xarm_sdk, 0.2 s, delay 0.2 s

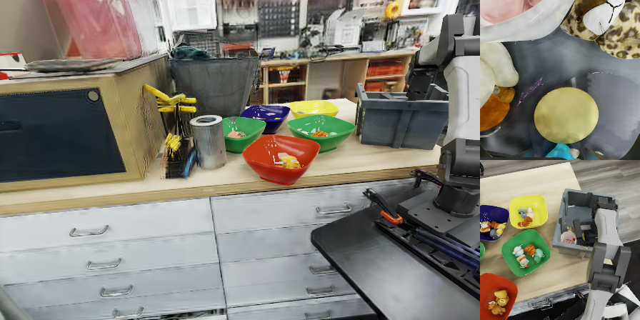R 313 -359 31, 6 1 -100, 89 -46 5, 60. Camera -182 564 386, 82 -33 -48, -41 -91 -6
arm.set_servo_cartesian([313.1, -359.4, 31.4, 177.1, -2.2, 62.8])
arm.set_gripper_position(693)

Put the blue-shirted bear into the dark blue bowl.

arm.set_servo_cartesian([312.5, -358.0, 30.3, 177.2, -2.4, 62.8])
arm.set_gripper_position(709)
